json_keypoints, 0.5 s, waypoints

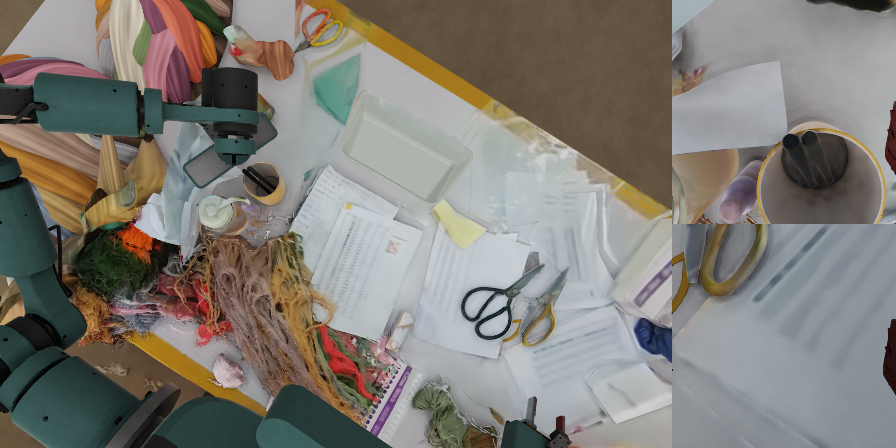R 314 -430 129, 77 -3 -64, -2 -100 2, 57. L 400 386 239, 5 38 -93, 94 -33 -8, 57. Camera 330 95 972, 9 6 -99, 54 -84 0
{"right": {"points": [221.9, -426.3, 205.7, 314.6, -391.7, 127.7, 313.1, -468.3, 129.6]}, "left": {"points": [393.8, 340.7, 350.3, 436.1, 373.2, 236.2, 363.7, 398.3, 242.4]}}

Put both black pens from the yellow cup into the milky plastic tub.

{"right": {"points": [222.7, -427.7, 206.2, 315.6, -394.1, 128.4, 314.0, -469.4, 130.5]}, "left": {"points": [405.1, 258.3, 261.1, 438.0, 327.9, 161.6, 362.8, 328.8, 165.9]}}
